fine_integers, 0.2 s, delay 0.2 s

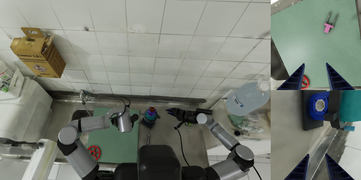R 454 -195 86, 36 72 -59, 30 51 81, 35. L 335 168 174, 21 18 -96, -34 -91 -24, 46. Camera 58 50 1170, 48 0 -88, -2 -100 -1
45375,-19453,8612,6561,25623,13107,3515,33473,16759,17357,-28594,5474,-2497,4583

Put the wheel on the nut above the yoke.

45373,-19433,8629,6558,25610,13113,3488,32552,18719,16325,-28612,5467,-1596,4716
